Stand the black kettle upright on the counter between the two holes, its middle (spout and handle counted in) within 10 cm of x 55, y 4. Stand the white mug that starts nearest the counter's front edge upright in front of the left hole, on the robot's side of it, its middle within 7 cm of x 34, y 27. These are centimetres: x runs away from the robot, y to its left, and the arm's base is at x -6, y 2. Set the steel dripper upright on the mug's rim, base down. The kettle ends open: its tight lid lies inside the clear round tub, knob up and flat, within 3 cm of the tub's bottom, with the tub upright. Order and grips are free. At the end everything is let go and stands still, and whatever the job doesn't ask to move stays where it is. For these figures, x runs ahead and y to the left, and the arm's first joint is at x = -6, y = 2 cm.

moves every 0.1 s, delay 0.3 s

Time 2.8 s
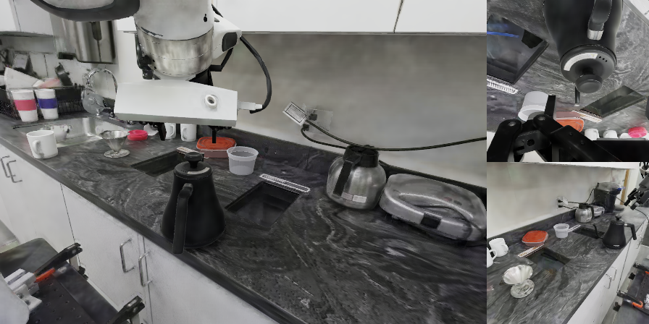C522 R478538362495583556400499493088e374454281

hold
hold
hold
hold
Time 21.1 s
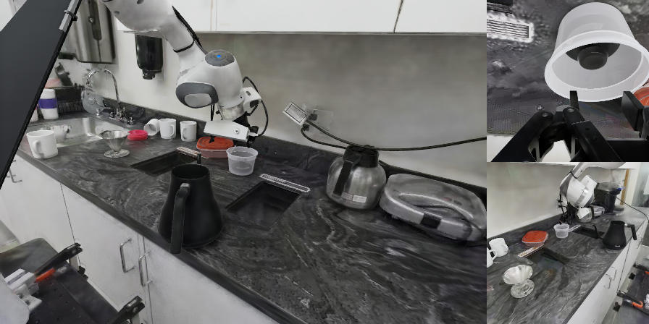C522 R506570462521581555407499537048e424461359

R504502499
R503502500
R503502500
R502502501
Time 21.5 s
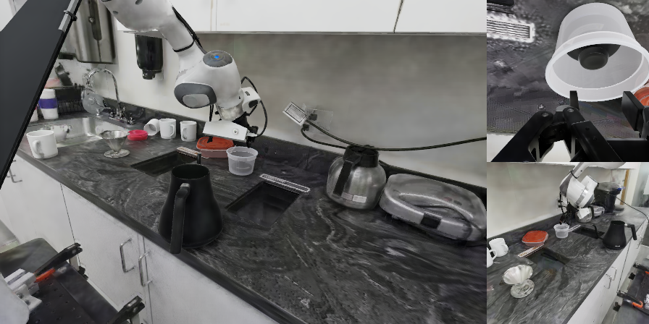C522 R506570461523580556408500538048e424460359

R501502501
R501502502
R501502502
R501502502
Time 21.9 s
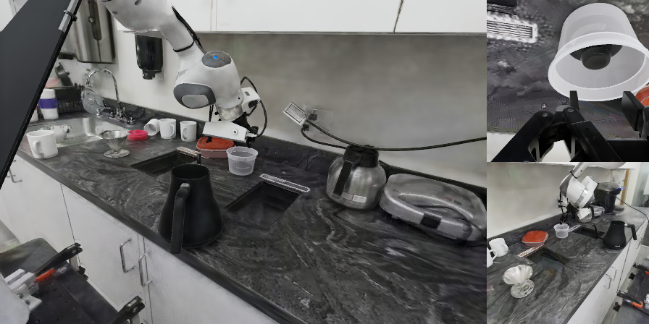C522 R506570461524580556408500539048e424460359

R501501502
R501500502
R501499502
R501499503
R501499503
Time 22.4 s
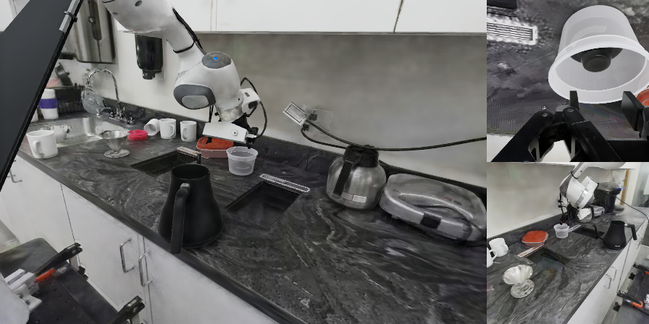C522 R506571461524580555408500539048e424461359

R501496500e499499498
R500489493500499501500e498493490
R498478482500498503500e496484477
R495465467500496504500e492473460
R488453449499494506500e486462440
R477446431498493509500e478455421
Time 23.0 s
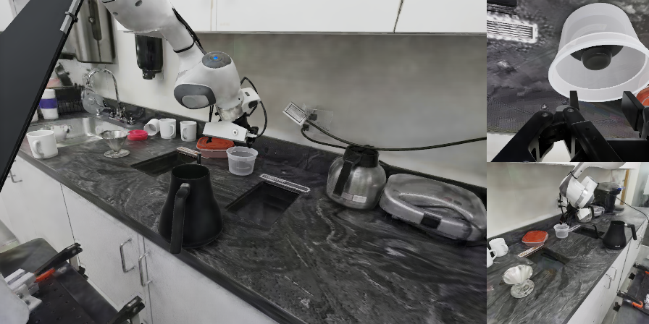C522 R507570461524580556408501539048e424460358

R464444414497492511500e467453406
R451447400495491511500e455456396
R439455389493491511500e442463391
R445472412493493509500e450475416
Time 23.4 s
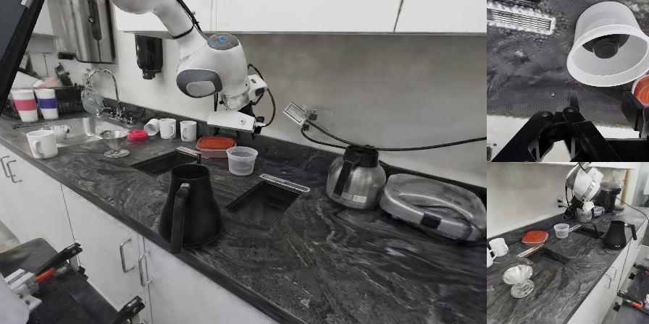C522 R509559452521580556406500535048e422454348

R438482409492494508500e443485416
R435493404490495507500e437494417
R431501392487495507500e429502415
R444503414490497506500e441505433
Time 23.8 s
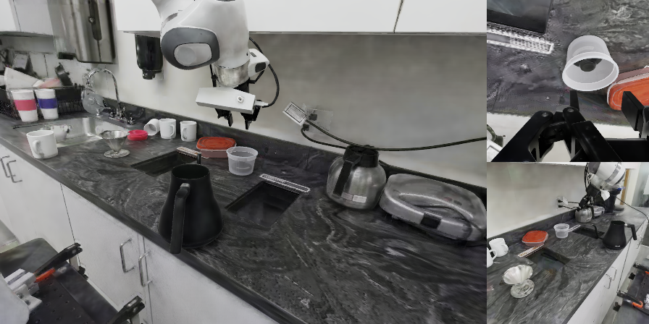C522 R500544428512583555404496527048e411444324

R442506413489498505500e436512435
R441513415488499504500e433519440
R441520413486500504500e431524444
R445522418486501503500e433528450
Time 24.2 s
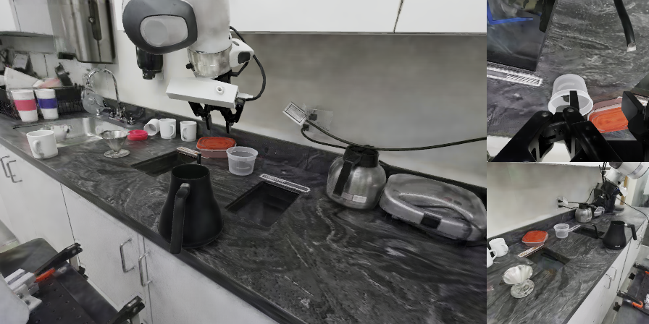C522 R487543405506588547403495522048e397443306

R452520430488502502500e440528458
R462516448491502502500e453524469
R472512465493502502500e468518479
R480509477495502502500
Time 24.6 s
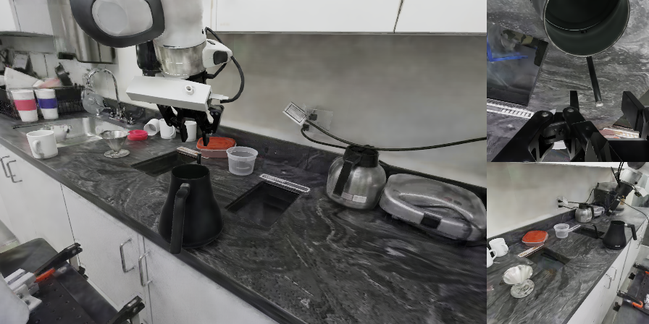C522 R475547385504593538402496521048e383447294

R485508483495502502500
R488508485496502503500
R488509486496502503500
R489508486496502503500
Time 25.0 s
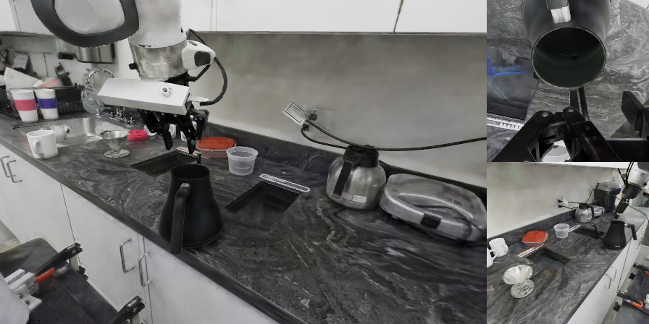C522 R470548378505594535402497521048e374451289

R490506488496502502500
R493503492498502501500
R496501496
R498500499
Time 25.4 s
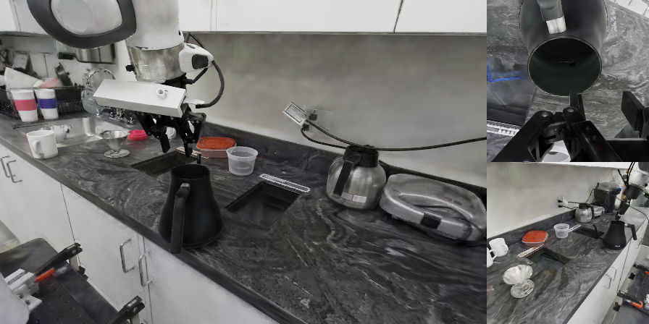C522 R468550376503595532402496522048e373452288

hold
hold
hold
hold
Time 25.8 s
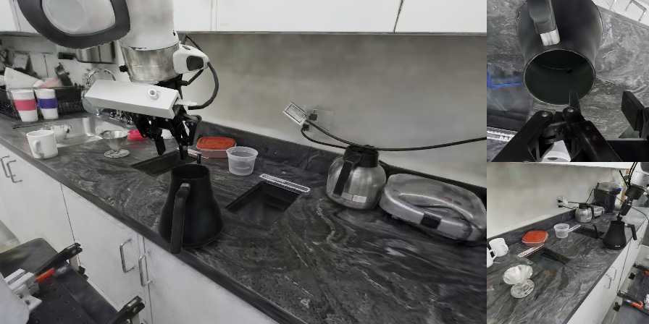C522 R467550374503595531403496523048e372453287

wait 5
R501509501
R501518501
R501528501
R502534502
R502535504
R501533506
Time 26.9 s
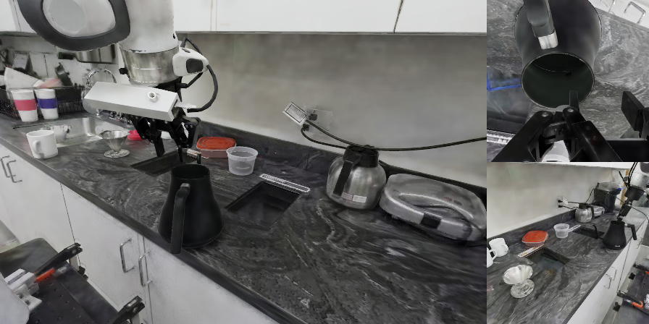C522 R466552374503595530403495524048e372452288

R500523507503498500500
R500514507503498500500
R501506507504498500500
R501501507504498499500
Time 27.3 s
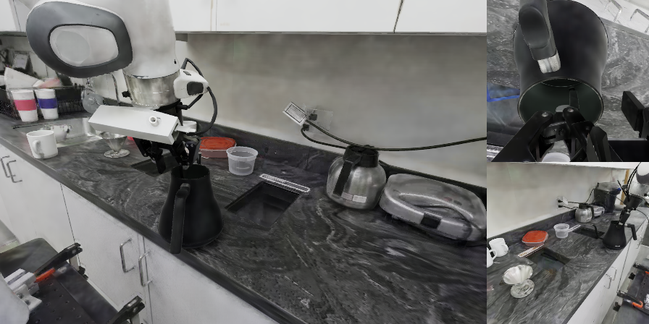C522 R466561373503596528403496525048e377450291

R501499507505499499500
R501499507504499499500
R500500506504499499500
R499501503502499500460
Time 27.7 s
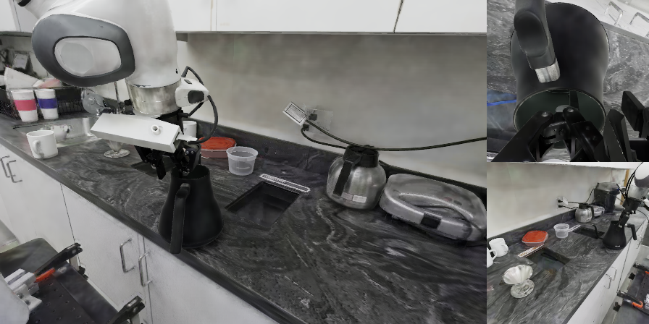C522 R466564373502596528403496524048e379448292

R499502501501499500460
R500501500500500500460
R500501500500500500465
R500500500500500500476
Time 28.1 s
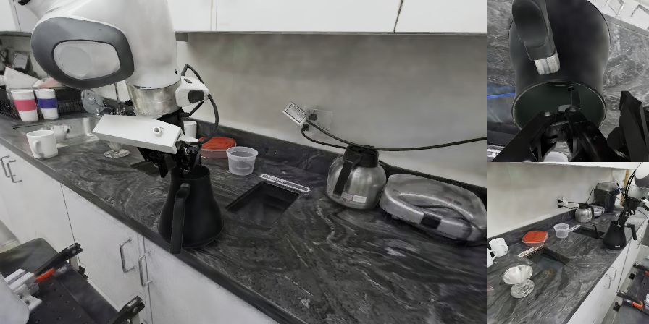C522 R467564374503595531403495523040e380448291

R500500500500500500485
R500500500500500500494
R500500499500500500494
R500500499500500500494
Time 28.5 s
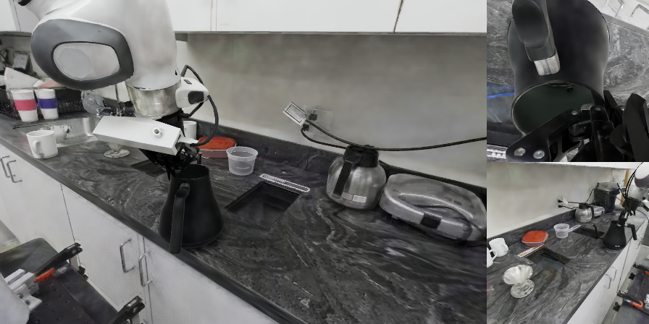C522 R467564375503595531403495523006e380448291

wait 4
R500493499
R500485499
R500478499
R500470499
R502471500
R504472500
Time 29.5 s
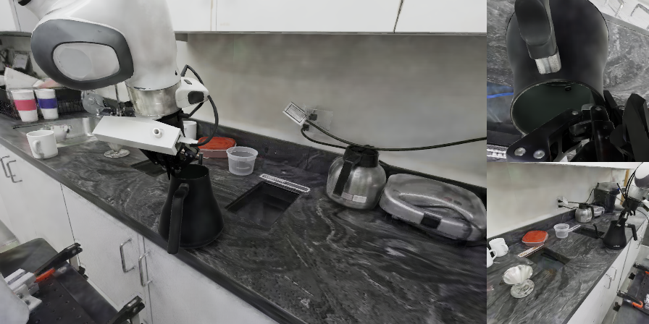C522 R466564375502595531403495523006e380448291

R505477499
R505480498
R505482498
R505482498
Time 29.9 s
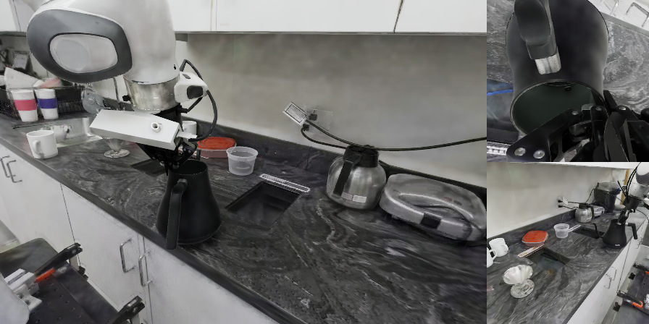C522 R465561375501595532403494522006e378449290

R504484499
R502488500
R500494501
hold
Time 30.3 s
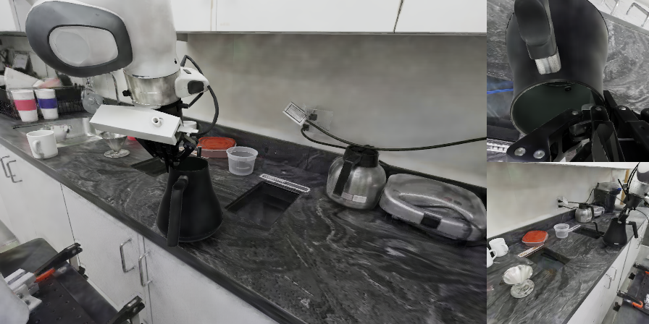C522 R466559374502595532403494522006e377450289

R499502500
R500503500
R501503500
R501503500
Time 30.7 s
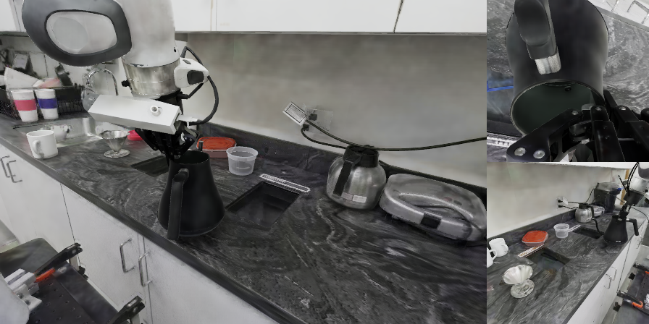C522 R467556374503595532403495523006e375451288

R501503500
R501503500
R501502500
hold
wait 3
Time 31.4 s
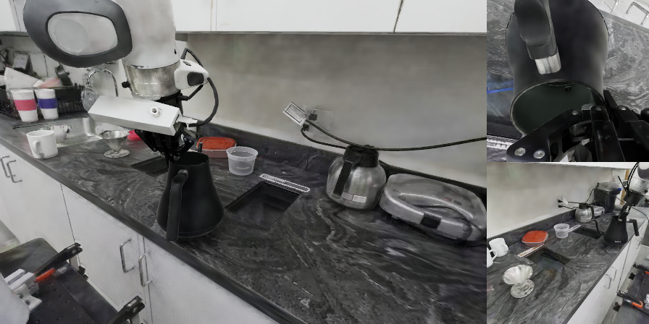C522 R466556374502595531403495523006e375451289

hold
R502499510
R501499519500499499495
R501499534500498499495
R499500547500497500495
R498501551501497501495
R498501555501497502495
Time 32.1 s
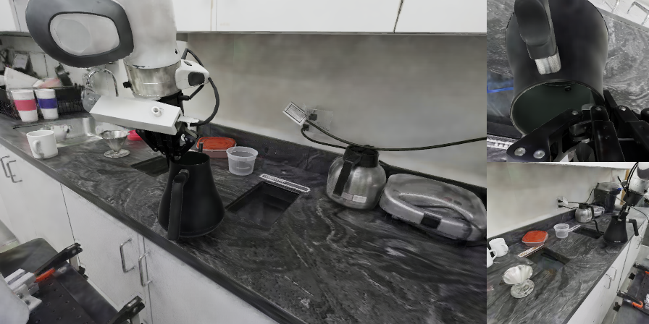C522 R467556375503595531403496522006e376450290

R499502556501497502495
R499502554
R499502556501498502495
R499502557
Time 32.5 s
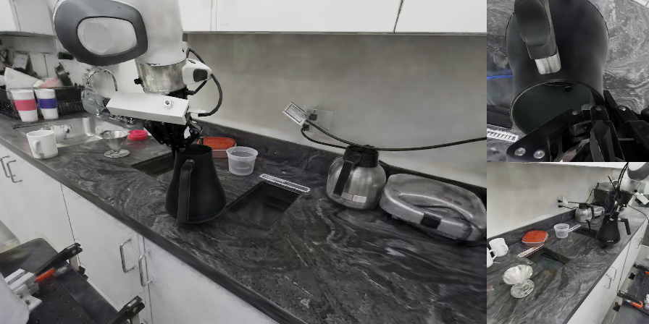C522 R467556387503595530402497518006e383447295

R498501555501498501495
R498501556
R498501557502498502495
R498501554502498502495
